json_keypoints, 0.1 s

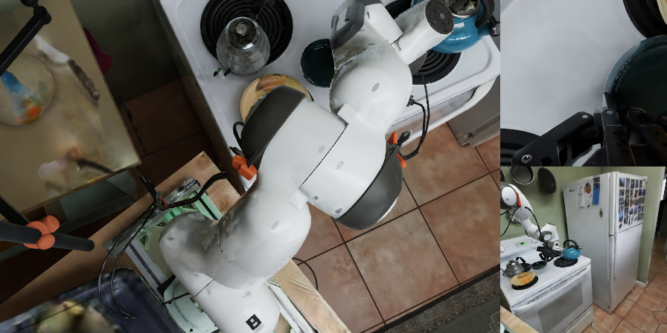R 543 185 79, -16 25 -96, -47 83 29, 7. Camera 58 -16 1229, 12 15 -98, 77 -64 0
{"arm": {"points": [562.0, 155.3, 194.0, 549.3, 173.7, 75.3, 536.7, 195.9, 83.1]}}

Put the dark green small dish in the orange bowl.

{"arm": {"points": [505.3, 156.7, 205.8, 490.9, 173.7, 87.4, 481.6, 190.6, 92.7]}}
